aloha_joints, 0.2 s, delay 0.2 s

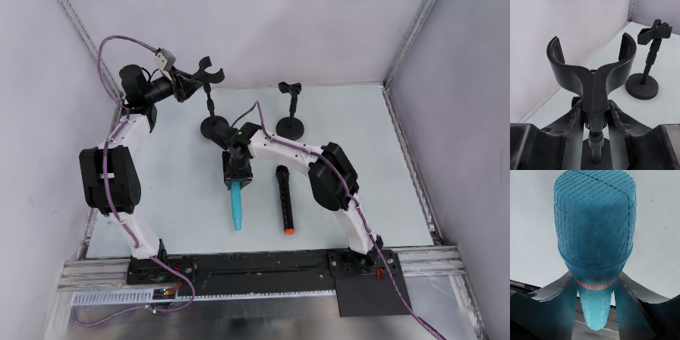R joints 53 125 107 -59 -4 49, 249 76 82, 9 21 -97, 7 -98 -21, 34. L joints 1 107 80 26 57 -1, 510 174 288, 55 -83 1, -83 -55 1, 19. Camera -181 15 937, 49 -1 -87, -4 -100 -1
[0.025, 1.874, 1.404, 0.461, 1.000, -0.010, 0.22, 0.918, 2.174, 1.865, -1.036, -0.062, 0.856, 0.39]

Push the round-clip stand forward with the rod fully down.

[0.021, 1.926, 1.344, 0.625, 1.028, -0.034, 0.00, 0.935, 2.312, 1.858, -1.009, -0.054, 0.913, 0.00]
